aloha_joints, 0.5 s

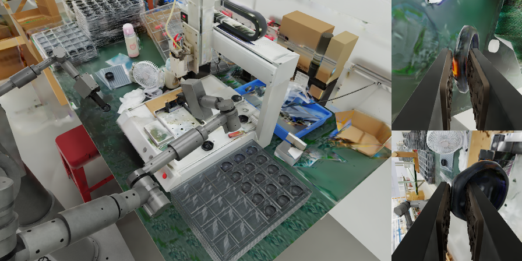R joints 155 -102 -56 -36 50 88 0, 626 4 289, -3 88 -47, 8 -47 -88, 11. L joints 84 108 -115 -97 -49 88 -14, 386 396 84, 28 -65 -70, 26 -65 71, 10. Camera 176 -721 1007, 40 55 -74, 81 -59 0
[1.471, 1.886, -2.007, -1.688, -0.857, 1.535, -0.251, 0.13, 2.711, -1.781, -0.978, -0.621, 0.881, 1.535, 0.001, 0.14]

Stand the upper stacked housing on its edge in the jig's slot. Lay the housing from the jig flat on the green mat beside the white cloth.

[1.471, 1.888, -2.014, -1.652, -0.862, 1.520, -0.223, 0.07, 2.704, -1.786, -1.012, -0.608, 0.926, 1.496, 0.027, 0.08]
